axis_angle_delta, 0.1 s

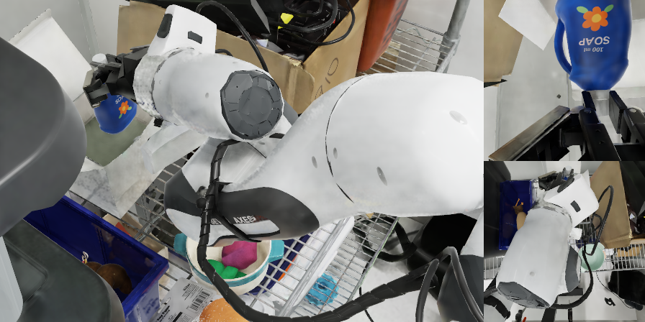R 911 -93 252, 87 -17 -46, 20 98 1, 20. Camera 352 328 872, 38 -50 -78, -80 -60 0

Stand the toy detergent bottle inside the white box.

position: 1.4 0.8 1.0; rotation: -0.34 -0.84 0.43 2.5; gripper: 0.0
